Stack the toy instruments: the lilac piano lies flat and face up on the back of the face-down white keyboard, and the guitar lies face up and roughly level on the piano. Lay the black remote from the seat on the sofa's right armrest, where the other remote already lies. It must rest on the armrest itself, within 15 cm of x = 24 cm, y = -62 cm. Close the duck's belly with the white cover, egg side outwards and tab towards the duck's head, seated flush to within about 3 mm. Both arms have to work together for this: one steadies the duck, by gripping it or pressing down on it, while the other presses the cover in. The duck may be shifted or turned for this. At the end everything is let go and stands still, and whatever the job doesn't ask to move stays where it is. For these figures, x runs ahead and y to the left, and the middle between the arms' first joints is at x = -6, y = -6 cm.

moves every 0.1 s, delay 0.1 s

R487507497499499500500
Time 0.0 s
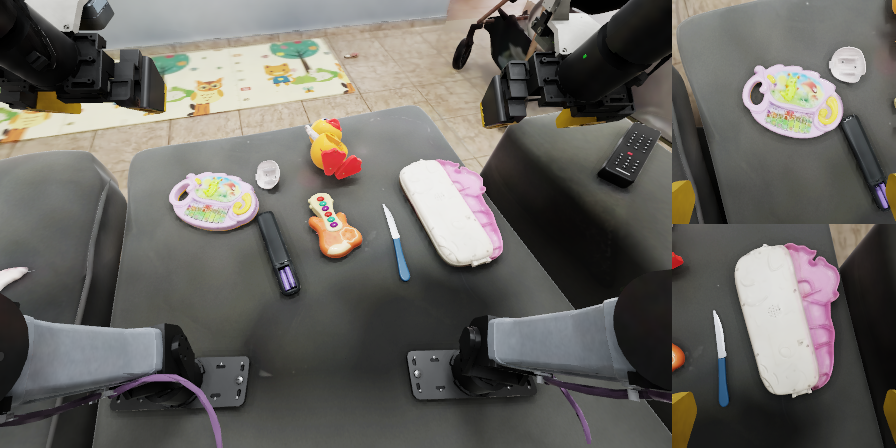C555 R566562339499590543600499505093 L430558335499587549600499504093

R474514494499497500500
R464519491498496500500
R474510492
R477507493503501499493
R475510493503501499493
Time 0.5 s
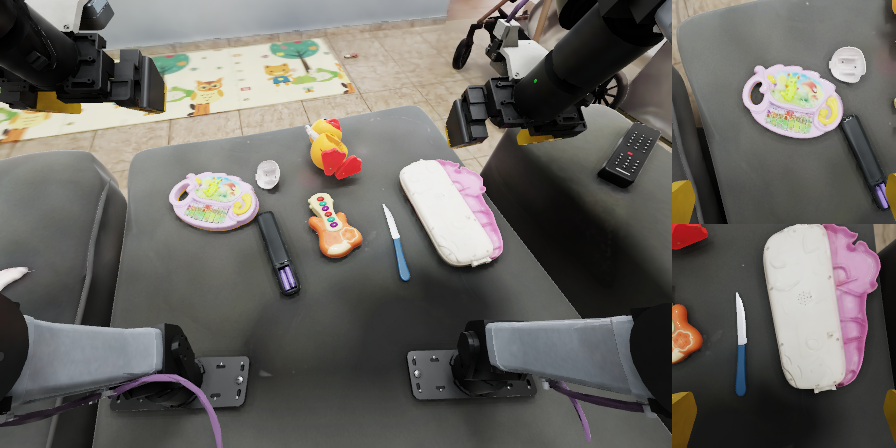C555 R555569336495592539599500512090 L430558335499587549600499504093

R466515491501500499500
R476509494
R478509496502502499495
R476511495502502499495
R468515492502500499500
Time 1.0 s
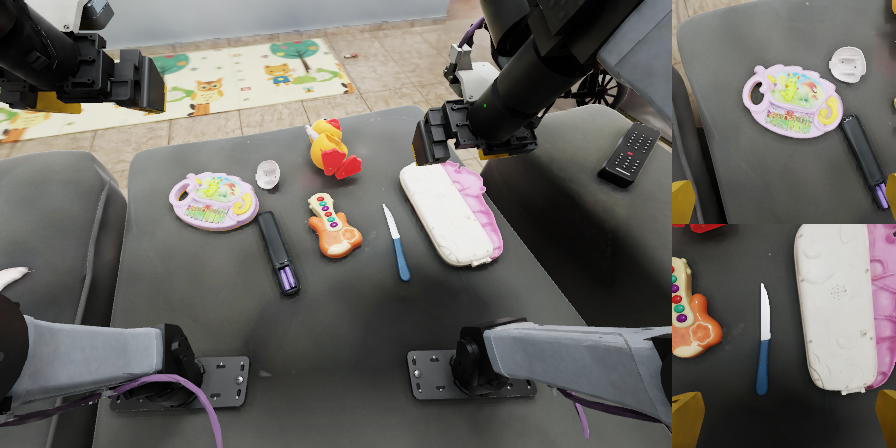C555 R542576333494593536598500518083 L430558335499587549600499504093

R477510494
R479509495503503500500
R476510496503503500500
R468514493502500499500
R477511495
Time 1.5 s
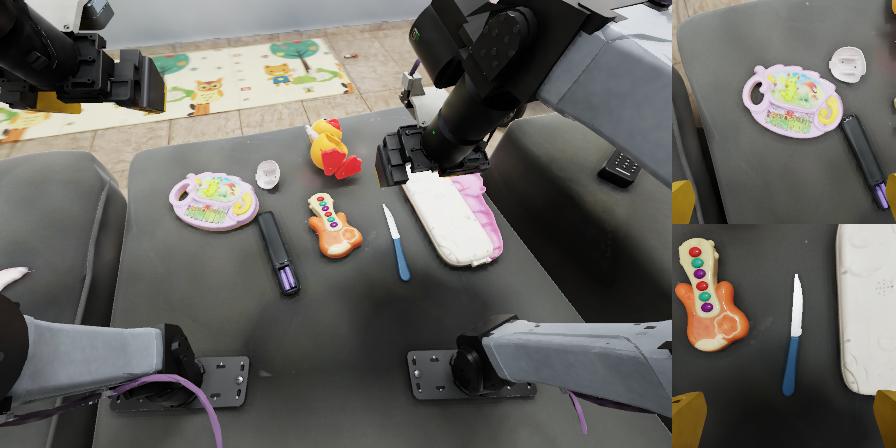C555 R528583329492594534597500524083 L430558335499587549600499504093

R478513498501502499492
R475517498500502499492
R467522495499500498500
R475517497
R475516498500502499500
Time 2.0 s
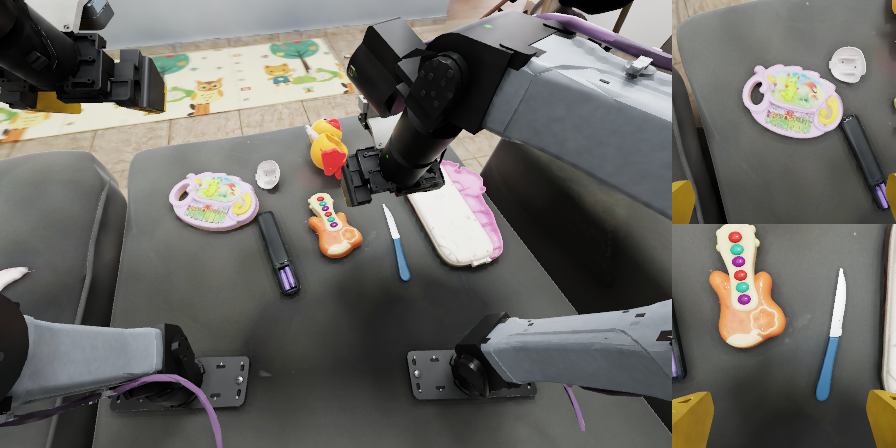C555 R516589325490594532596500529075 L430558335499587549600499504093

R473517498500502499500
R466521494499500498500
R475518496
R476517497500501498492
R474517497501501499493
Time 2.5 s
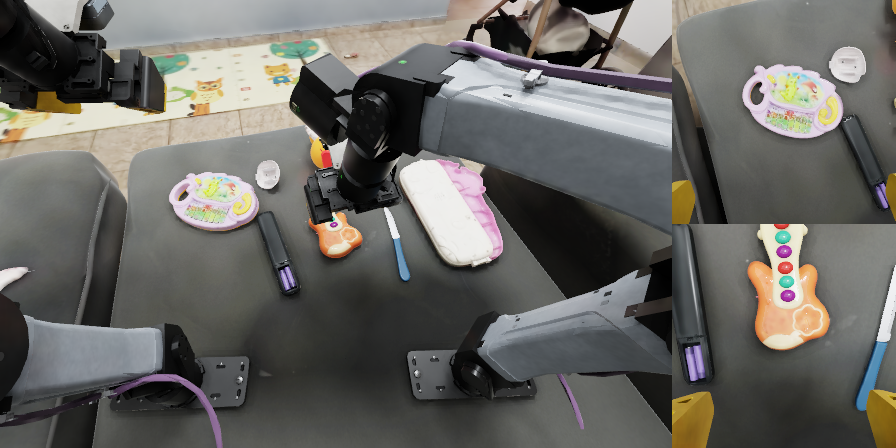C555 R504595323490595529595501531071 L430558335499587549600499504093

R467521494500499499500
R475517496
R474516497500500499500
R471515497501500499500
R465517495500498499500
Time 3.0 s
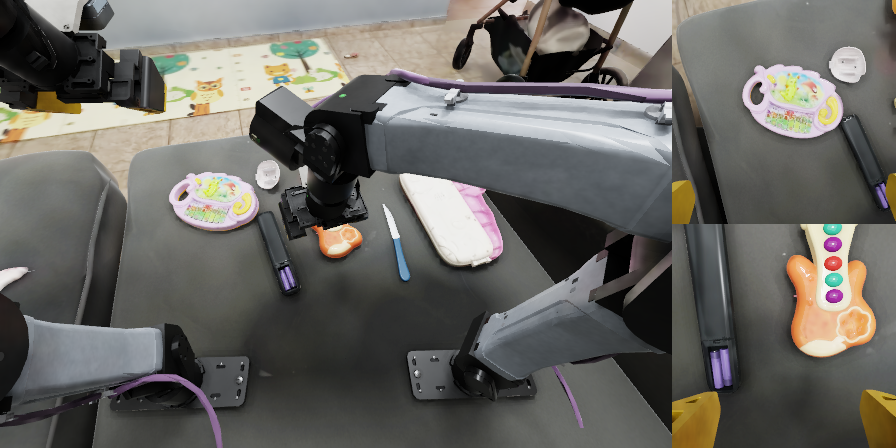C555 R493603320490596526594500535068 L430558335499587549600499504093

R470511498
R473506501502500501492
R476503501502500501492
R477504500
R481505500
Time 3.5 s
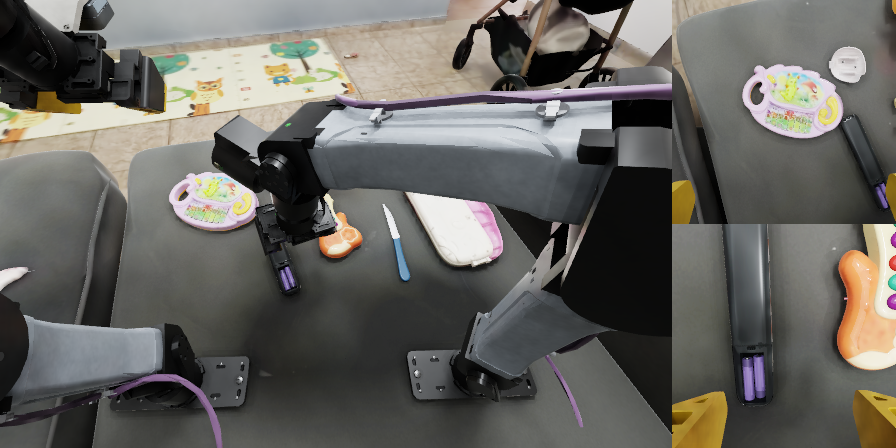C555 R482609317489596524592500539061 L430558335499587549600499504093

R485504500501500500500
R487502501
R488501501
R488501500
R488501500
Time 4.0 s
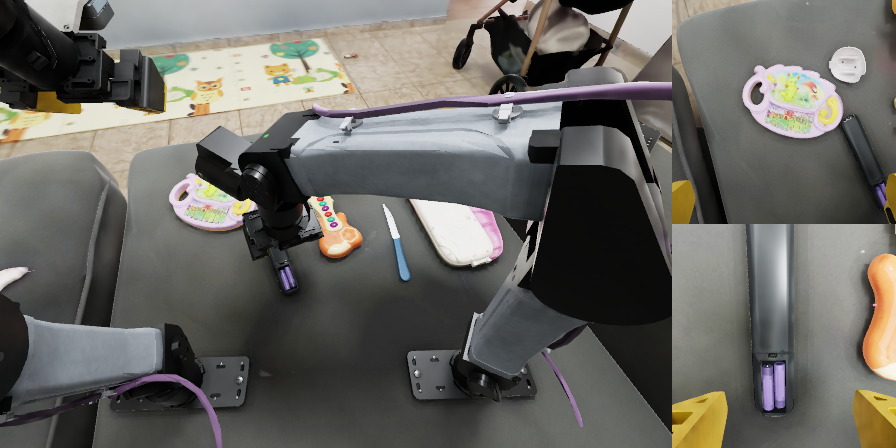C555 R478611317489596524592501540061 L430558335499587549600499504093

R488502500501500499500
R491500501
R494499501
R496498501
R497498501
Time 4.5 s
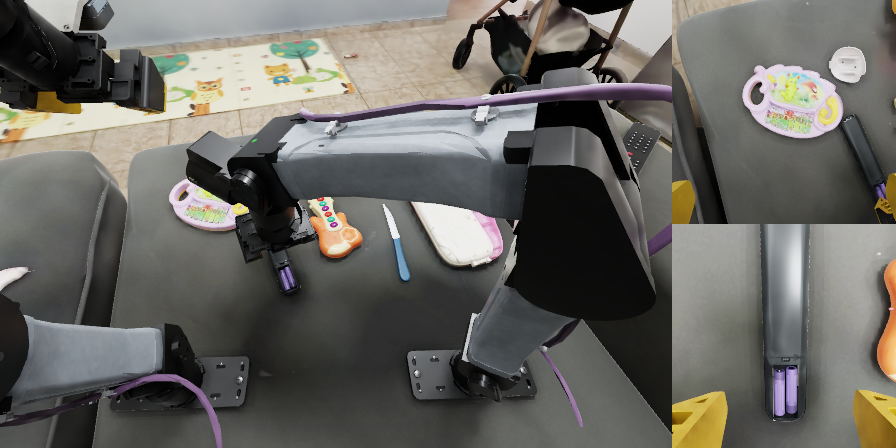C555 R476612316489596524591501541061 L430558335499587549600499504093

R497499501
hold
hold
R502500501
R502500501
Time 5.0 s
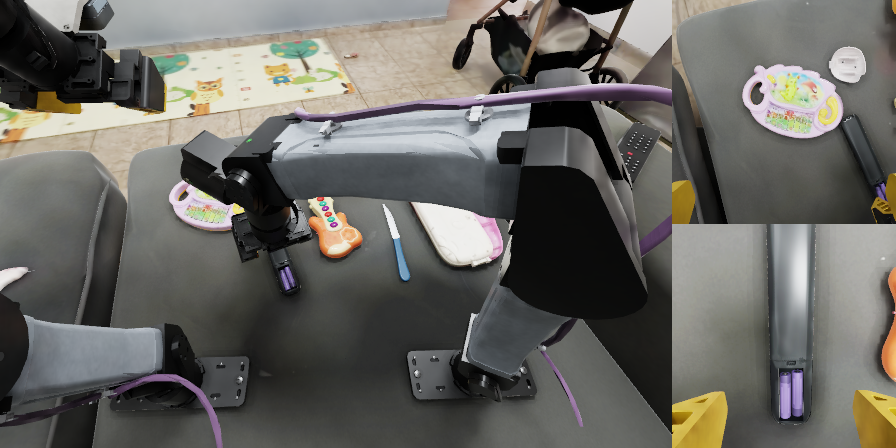C555 R474612317488596525592501540061 L430558335499587549600499504093

R502500500
R502500499
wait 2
R499514504
R497528509
R496538512
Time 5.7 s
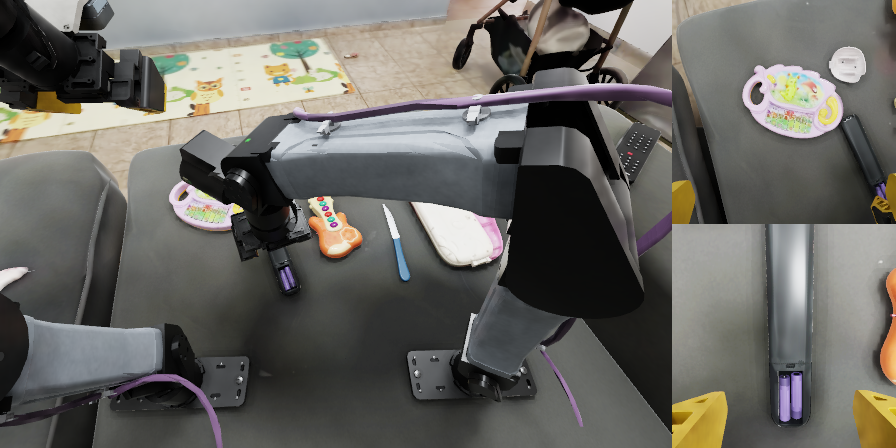C555 R474613317489596525592500540061 L430558335499587549600499504093

R498533511
R499529510
R499523509
R499524507
R501524506
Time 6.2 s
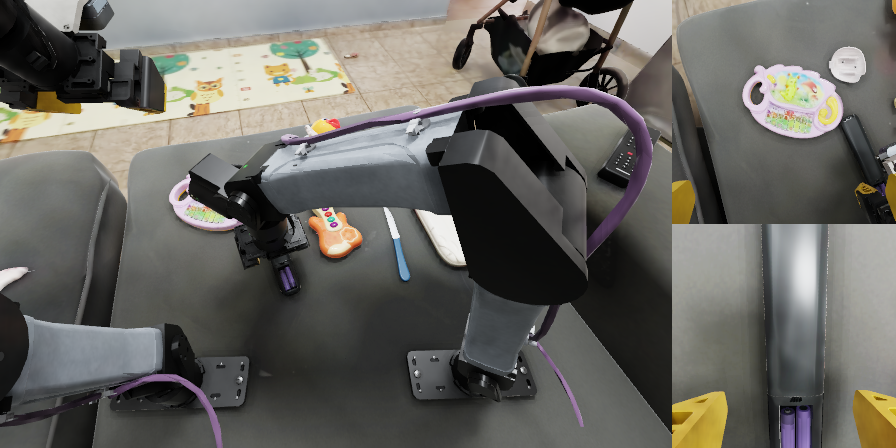C555 R473624319490596525592499540061 L430558335499587549600499504093

R501521506
R502517506
R502516506
R503516505
R504517504
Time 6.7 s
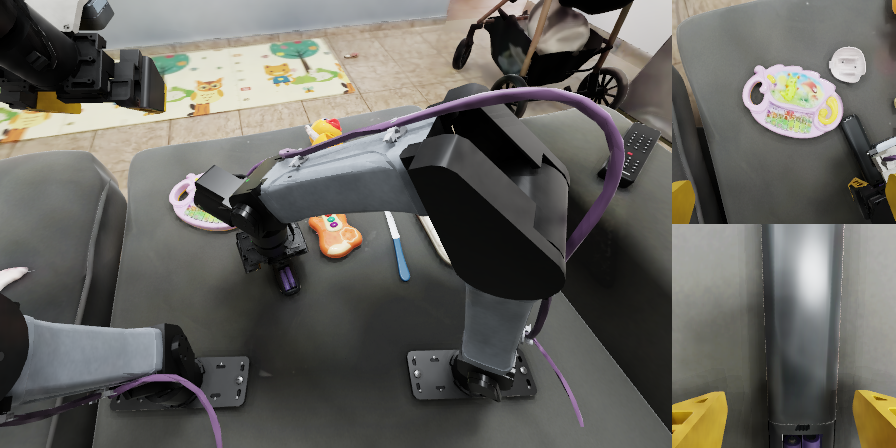C555 R472628320490596525592500540061 L430558335499587549600499504093

R505516504
R505513504
R505510504
R505508503
R505508503
